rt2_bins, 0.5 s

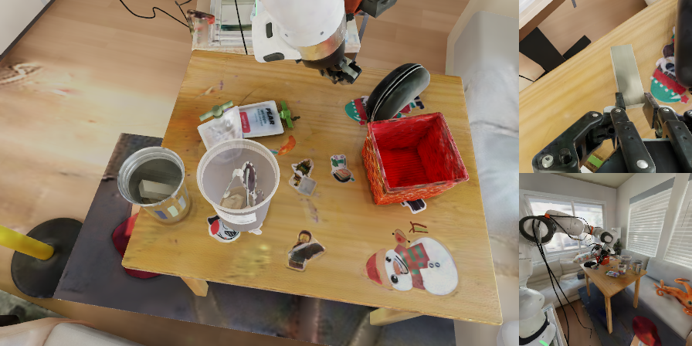R 535 69 85, -37 32 -87, 69 72 -3, 26. Camera 989 -67 557, -46 0 -89, 1 100 -1

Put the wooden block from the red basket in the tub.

0 151 113 151 116 107 141 255
